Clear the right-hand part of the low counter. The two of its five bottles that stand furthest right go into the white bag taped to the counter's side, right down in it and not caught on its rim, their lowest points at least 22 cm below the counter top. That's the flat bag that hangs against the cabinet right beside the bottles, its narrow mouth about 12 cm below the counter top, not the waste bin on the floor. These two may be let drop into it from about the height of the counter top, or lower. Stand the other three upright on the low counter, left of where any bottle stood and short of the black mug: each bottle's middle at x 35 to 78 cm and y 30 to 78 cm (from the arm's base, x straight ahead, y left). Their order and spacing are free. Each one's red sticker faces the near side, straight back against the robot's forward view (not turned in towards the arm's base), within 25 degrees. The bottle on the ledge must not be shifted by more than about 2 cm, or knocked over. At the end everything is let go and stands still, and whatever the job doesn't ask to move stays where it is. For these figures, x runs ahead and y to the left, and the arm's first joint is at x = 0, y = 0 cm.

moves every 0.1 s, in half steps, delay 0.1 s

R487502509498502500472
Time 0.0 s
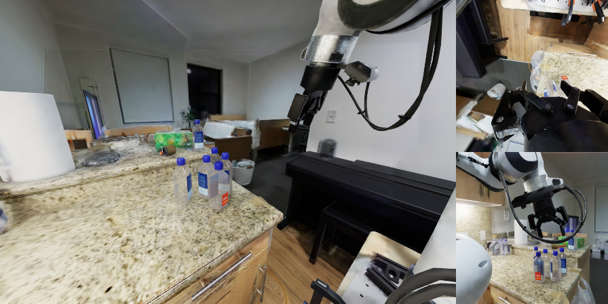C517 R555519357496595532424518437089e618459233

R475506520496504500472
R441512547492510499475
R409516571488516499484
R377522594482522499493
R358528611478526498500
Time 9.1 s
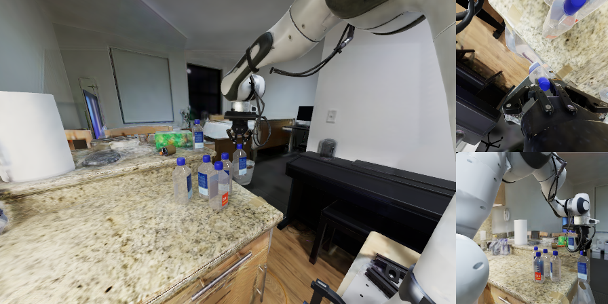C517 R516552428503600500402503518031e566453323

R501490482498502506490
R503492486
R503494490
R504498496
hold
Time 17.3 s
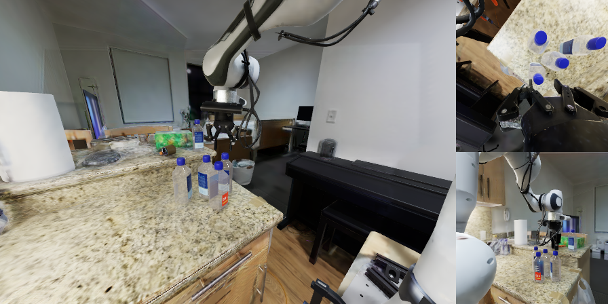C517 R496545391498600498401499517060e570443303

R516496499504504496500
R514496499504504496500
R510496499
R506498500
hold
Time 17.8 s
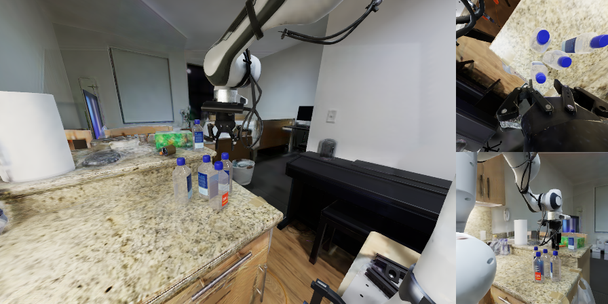C517 R498544391500600500402500519060e570442302

hold
hold
hold
hold
hold
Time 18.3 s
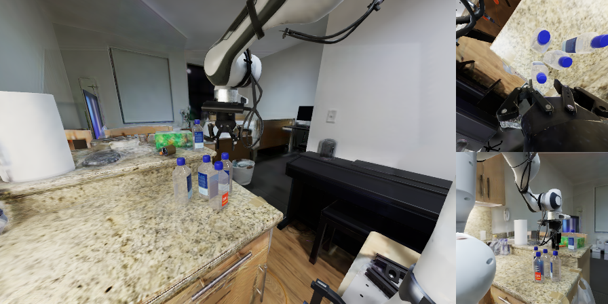C517 R499544391501600500402501519060e571442302

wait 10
R498522502
R498540500
R500556500
R500564498
R502546498
R502526498
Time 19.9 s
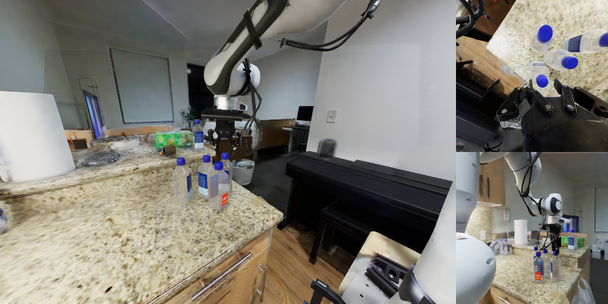C517 R498551392500600500402500519060e569443304

R502508498
R502500496
R504498496
R504498496
R504498496
R504498496
R504498496
R504496496
R502496498
R502496498
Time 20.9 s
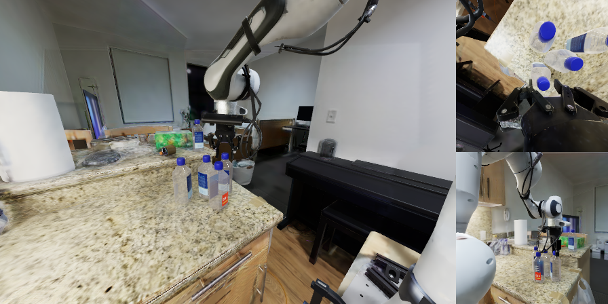C517 R498554392501600500402501519060e568443305

hold
hold
hold
hold
hold
R498502500500500500460
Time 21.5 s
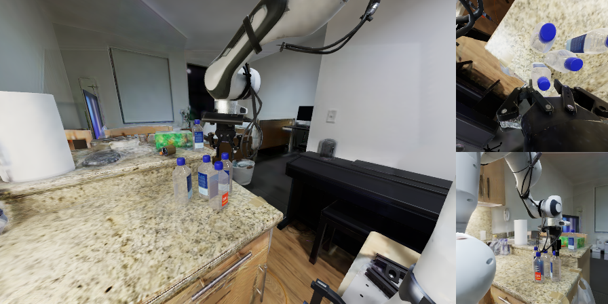C517 R499553391500600500402500519060e569443304

R498500500500500500460
R498500500500500500460
R498500500500500500460
R498500500500500500461
R498500500500500500469
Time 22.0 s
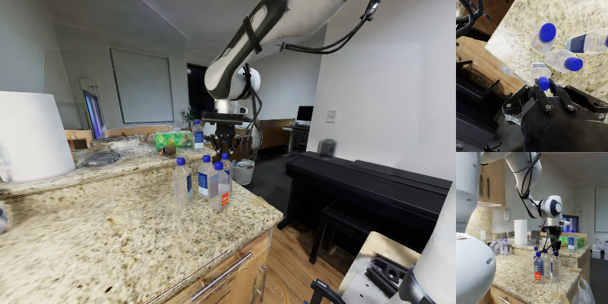C517 R499553391500600500402500519031e569443304

R498500500500500500469
R500484502500500500469
R500466502
R515450511
R530438520
R567448541498488498490
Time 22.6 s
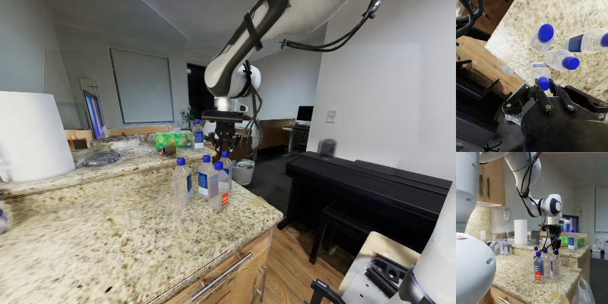C517 R498550392500600501402499519031e570443303

R597464561496476498490
R624480579496460498490
R637490588496450498490
R618504575496442498490
R595514561494438498490
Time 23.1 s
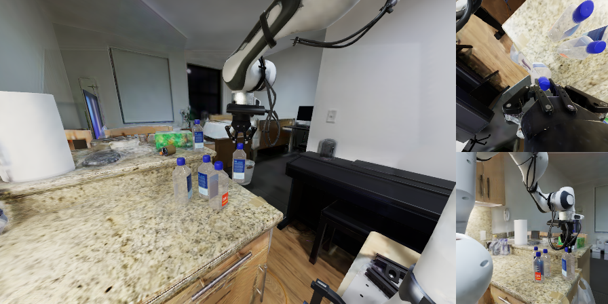C517 R517545404500600502400500500031e574442303

R553530538494450500490
R524544524494464500490
R503538516496478500490
R493526513496488502490
R493514511498494502490
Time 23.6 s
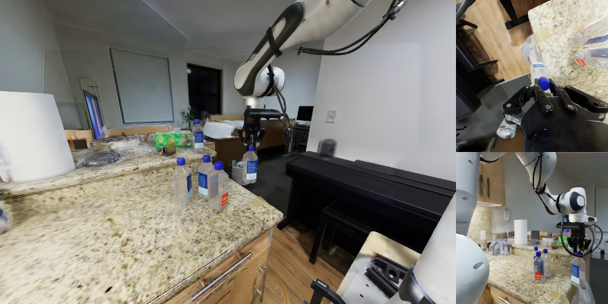C517 R528550409501600501403502474031e575443306

R493504511
R493502511
R493502511
R495502508
R495502508
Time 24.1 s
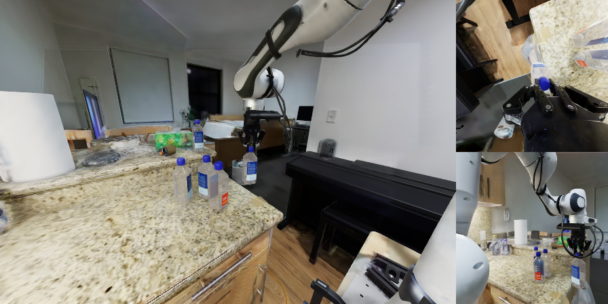C517 R528551410501600501404501472031e574443307

R496502506
R498502504
hold
hold
hold
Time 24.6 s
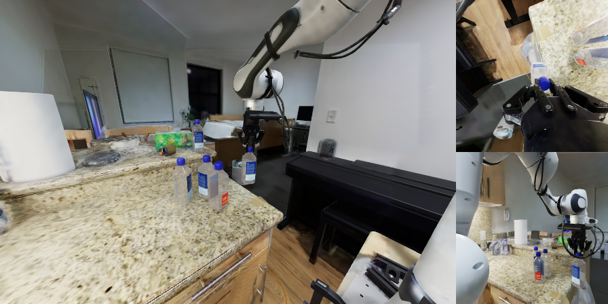C517 R527551411500600500404500472031e574443309

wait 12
R502518498
R502538498
R502582498
R500622502
R498648504
R498656504
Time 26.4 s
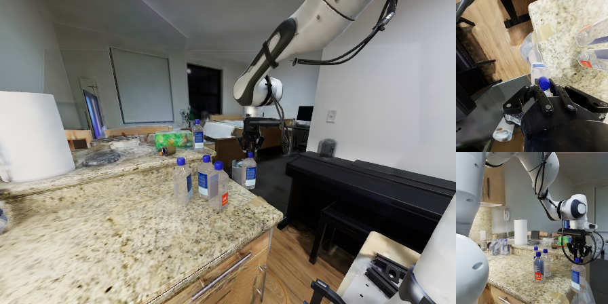C517 R527560410501600500404500472031e572445311

R496644506
R496628506
R496604506
R496586506
R498556506
